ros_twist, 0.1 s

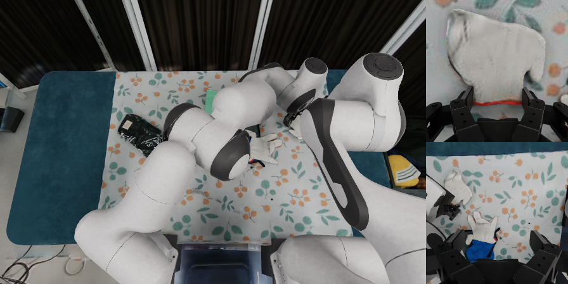R 333 -253 324, 1 -1 -100, -100 -1 -1, 85. L 524 -261 21, -5 -4 -100, -79 61 2, 61. Camera 1 44 1098, 35 1 -93, 4 -100 1

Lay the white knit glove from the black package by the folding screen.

right_twist: {linear: {x: 0.000, y: 0.000, z: 0.000}, angular: {x: 0.00, y: 0.00, z: 0.00}}
right_gripper: {position: 0.085}
left_twist: {linear: {x: 0.000, y: 0.000, z: 0.000}, angular: {x: 0.00, y: 0.00, z: 0.00}}
left_gripper: {position: 0.021}
